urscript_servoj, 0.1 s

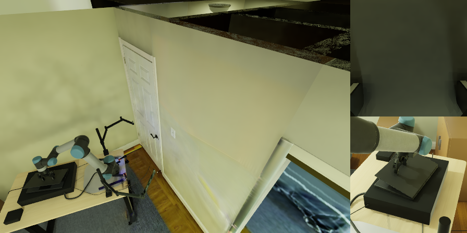R joints -191 -69 96 -117 -82 83, 620 46 68, 3 14 -99, -100 8 -1, 85. Camera -422 1311 1686, -20 -75 -63, -97 26 0
servoj([-3.3410, -1.2109, 1.6793, -2.0348, -1.4323, 1.4542])
rq_move(0)

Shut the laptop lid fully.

servoj([-3.3110, -1.1929, 1.7008, -2.0806, -1.4830, 1.4843])
